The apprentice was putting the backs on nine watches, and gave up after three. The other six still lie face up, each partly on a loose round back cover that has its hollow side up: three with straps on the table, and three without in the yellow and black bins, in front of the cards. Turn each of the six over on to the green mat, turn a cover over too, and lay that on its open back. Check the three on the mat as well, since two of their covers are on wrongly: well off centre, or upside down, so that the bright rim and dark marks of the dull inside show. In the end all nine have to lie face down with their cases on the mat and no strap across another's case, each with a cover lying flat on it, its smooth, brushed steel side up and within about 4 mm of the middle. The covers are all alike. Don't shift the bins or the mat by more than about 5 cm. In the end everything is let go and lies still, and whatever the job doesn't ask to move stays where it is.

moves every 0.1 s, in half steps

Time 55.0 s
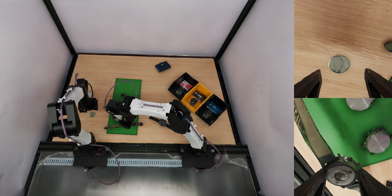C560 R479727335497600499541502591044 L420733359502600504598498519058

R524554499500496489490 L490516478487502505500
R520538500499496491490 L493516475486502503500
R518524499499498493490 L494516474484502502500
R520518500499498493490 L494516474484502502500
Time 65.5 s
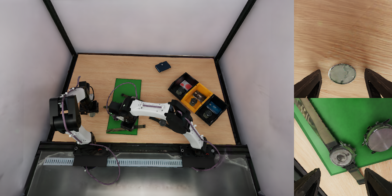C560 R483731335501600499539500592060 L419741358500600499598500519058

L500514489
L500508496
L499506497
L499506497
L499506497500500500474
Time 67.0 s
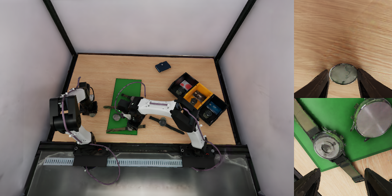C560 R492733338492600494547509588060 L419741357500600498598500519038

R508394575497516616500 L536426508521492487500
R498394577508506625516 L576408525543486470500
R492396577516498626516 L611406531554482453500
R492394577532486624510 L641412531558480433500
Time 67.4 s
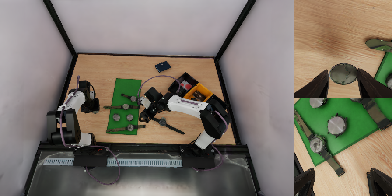C560 R502723349446584499551533580075 L429730359510598517597486521038

R496386576544480623500 L658418532560482419500
R500374578562472615500 L667416542556488408500
R504364578575466610500 L671406552554496401500
R512358574591460599500 L674396560548508396500
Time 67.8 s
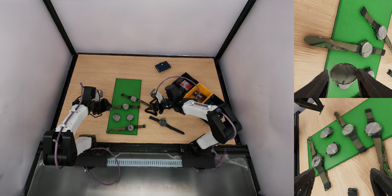C560 R508715362414550512534538586075 L451723361543581540583447518038

R523356570601456590500 L674388560545518393500
R525370558606452573500 L675378558538532394500
R524384547605452559500 L675370554533544395500
R509400525594456544500 L674362551528556401500
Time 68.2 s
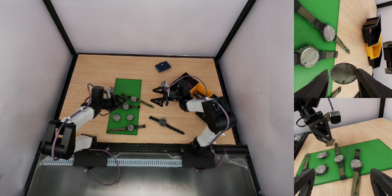C560 R514704374402516513515513598075 L475716368577550540552415506038

R494408515584462533500 L673354542528566408500
R483422504566472523500 L662352533530572417500
R480438496549480516500 L648340534534572425500
R485460494533486509500 L608350522536558441500
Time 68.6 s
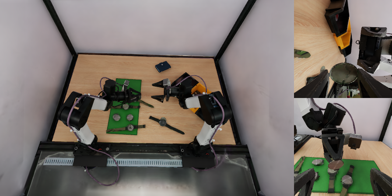C560 R513696376400504506506490599075 L499707375597519516519402496038

R488472493524490506500 L573374507532546455500
R491476496520490504500 L538406492525530471500
R493478497517492505500 L519432491519520480500
R493480497517492505500 L509452493516512487500
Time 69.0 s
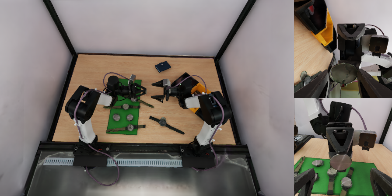C560 R513695376400503505504488599075 L505698375600505504505401488038

R492480499516492504500 L508460497515508491500
R492484499514494504500 L506466500514506493500
R494488498508496501500 L508468501513506495500
R497496497 L506470502511504494500
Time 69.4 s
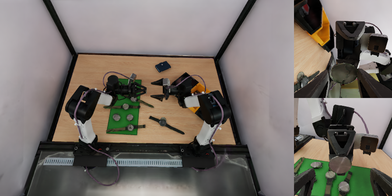C560 R512693376400501502502482598075 L506695375600502501502401485038

L504480502508504497500
L502490501
hold
hold
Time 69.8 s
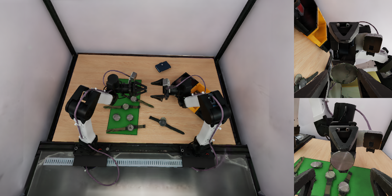C560 R511693375400501502501481598075 L506693375600501500501402482038

hold
hold
hold
hold
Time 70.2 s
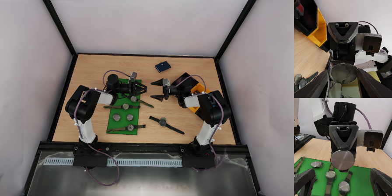C560 R511693375400501502501482598075 L506693375600501500501402482038

hold
hold
hold
hold
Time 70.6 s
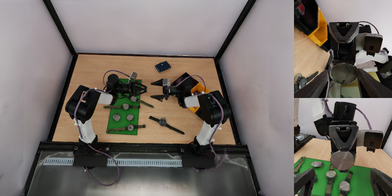C560 R511693375400501501501482598075 L506693375600501500501402483038

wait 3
R498498499
R496498500
R489498500
R482498501
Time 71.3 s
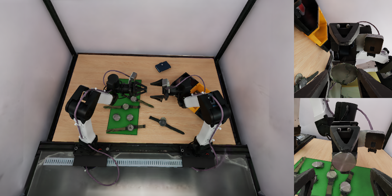C560 R510693375400501500500482598075 L506693375600501500501402483038

R477498503
R475496509
R478498512
R483502515
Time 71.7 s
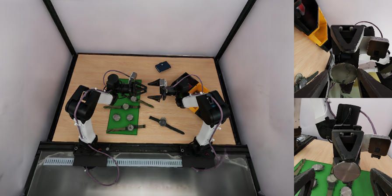C560 R507692374400501499499481598075 L506693375600501500501402483038

R487506514
R492508514
R495510513
R497510512
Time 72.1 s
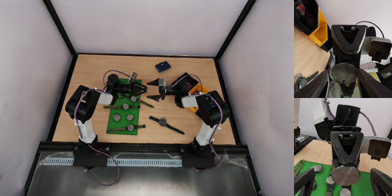C560 R506691374400501500500480598075 L506693375600501500501402483038

R497512512
R497512512
R497512512
R498512510
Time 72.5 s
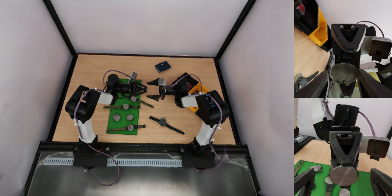C560 R506692375400501501501481598075 L506693375600501500501402483038

R499510508
R498506504
hold
hold
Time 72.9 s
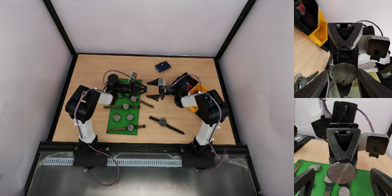C560 R505693376400501502501482598075 L506693375600501500501402483038

hold
hold
R501500498500500500460
R501500498502500501460
R501500498500500500471
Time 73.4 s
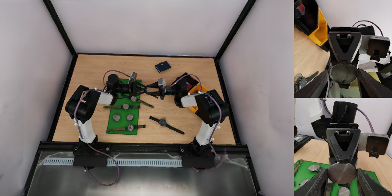C560 R505693376400501502501482598039 L506693375600501500501402483038

R501500498500500500494
R501500498502500501494
R501500498502500501494
R501500498500500500504 L500500500501500498528
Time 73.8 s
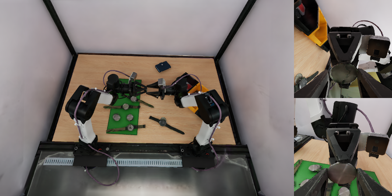C560 R505693376400501502501482598039 L506693375600501500501402483042

L500500500501500498528
L500500500501500498520
hold
L500504500
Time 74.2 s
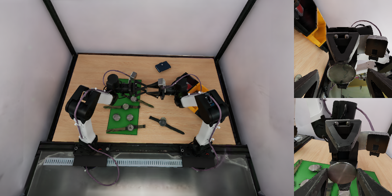C560 R505693376400501502501482598039 L506693375600500500500402481065

L500506500
R504500500 L494508500
R509500499 L489508500
R517502496 L473508502497498503500
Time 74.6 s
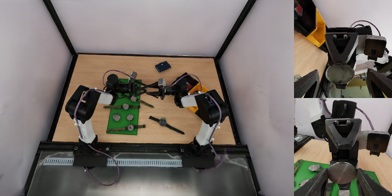C560 R505693376400501502501482598039 L506692375600500499500402481065

R524504495496500498500 L459510505
R517514479484504491500 L431510521497488503500
R513520469472510484500 L406510532497482503500
R495530446457516469500 L394508546497474501500
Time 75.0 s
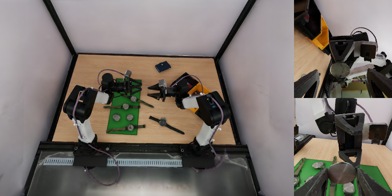C560 R507695373400505504504489599039 L497693380600500507502402482065

R478540434447522456500 L393504553499472502500
R465562424439524440500 L418506541499476502500
R465586423434524425500 L439506526497484501500
R472604427438522409500 L468506508497492501500
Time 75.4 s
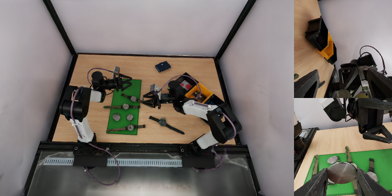C560 R499699361405530507510511599039 L484692389598500520504402482065

R474598433448518398500 L484506497
R480590429464510389500 L492506492
R489592424472504382500 L492506492
R499602419484494374500 L492506492
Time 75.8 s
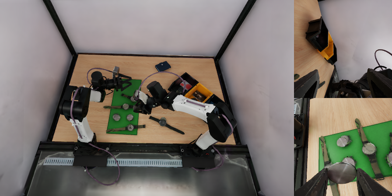C560 R488707350428570500519519596039 L484692389598500520504402482065

R511604418492488369500 L492506492
R521596424505480374500 L492506492
R529586432512476384500 L493506495
R541576450512480405500 L497502497
